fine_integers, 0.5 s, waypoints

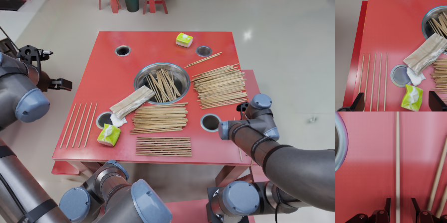R 335 -432 30, 0 0 -100, -9 -100 0, 30. L 378 361 419, 47 -1 -88, -2 -100 0, 88. Camera -116 -46 989, 54 -1 -84, -4 -100 -2
33466,-43179,3020,31372,-1363,7,3029,37795,36064,41913,30427,-373,7687,8757

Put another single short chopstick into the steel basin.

34454,-42884,1462,31379,-1174,5,3023,37796,36064,41915,30427,-374,7687,8760
